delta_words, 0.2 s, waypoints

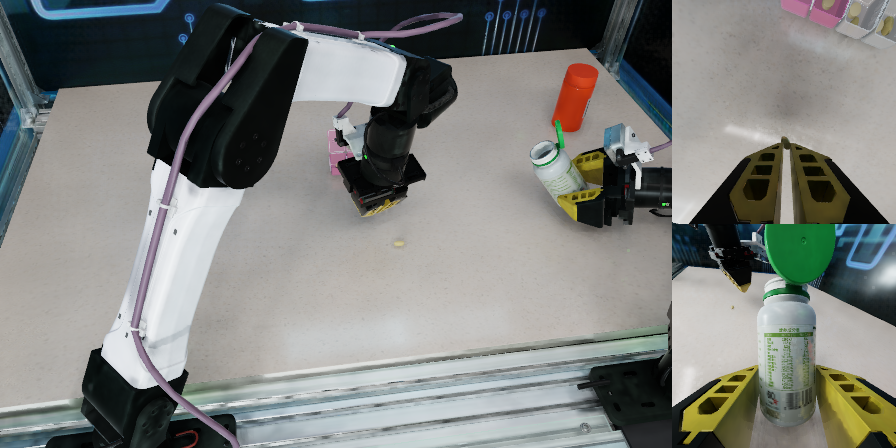R 337 568 655, -90 26 35, 31 -17 93, 49. L 51 574 617, -8 98 20, 91 -1 42, 7. Camera 620, 0 70 71, 100 1 0

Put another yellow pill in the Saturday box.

R up 1 tipaway 0 close 14 L left 31 up 25 away 86 tipaway 15 cw 18 tipleft 3 close 7
